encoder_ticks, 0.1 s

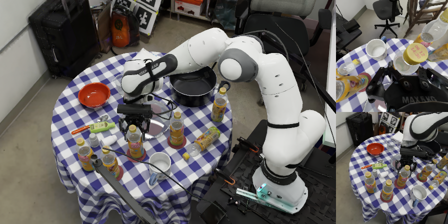R joints -12 39 27 -101 20 118 52, 544 232 126, -38 50 -77, 79 61 0, 59. Camera -29 715 1276, 38 -48 -79, -78 -63 0
1906,2495,2350,893,2271,3389,2642,59

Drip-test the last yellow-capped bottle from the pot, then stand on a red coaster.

1905,2501,2351,899,2277,3386,2644,19
